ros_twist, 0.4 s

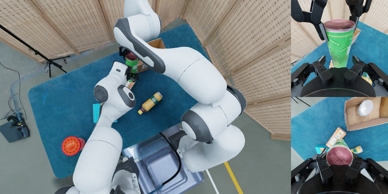R 609 -139 328, -22 25 -94, -34 -93 -16, 64. L 577 -99 268, 42 -49 -77, -76 -65 0, 85. Camera 251 -37 1101, 17 -9 -98, -45 -89 0

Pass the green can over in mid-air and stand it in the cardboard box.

right_twist: {linear: {x: 0.056, y: -0.067, z: 0.051}, angular: {x: -0.26, y: -0.20, z: -0.17}}
right_gripper: {position: 0.025}
left_twist: {linear: {x: -0.048, y: 0.056, z: 0.090}, angular: {x: 0.00, y: 0.00, z: 0.00}}
left_gripper: {position: 0.085}
